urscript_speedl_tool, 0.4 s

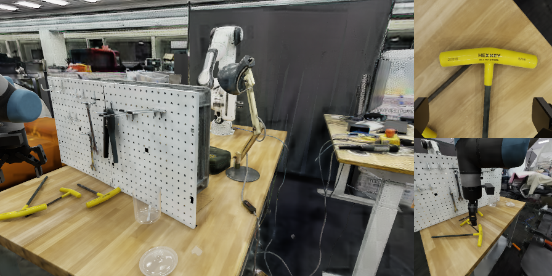R -568 344 624, 0 100 1, -92 0 -40, 85. Camera 470, 1 30 95, 100 -3 0

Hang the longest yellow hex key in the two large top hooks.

speedl(in_tool([-0.024, 0.011, 0.066, -0.02, 0.01, 0.04]), a=5)
rq_move(0)
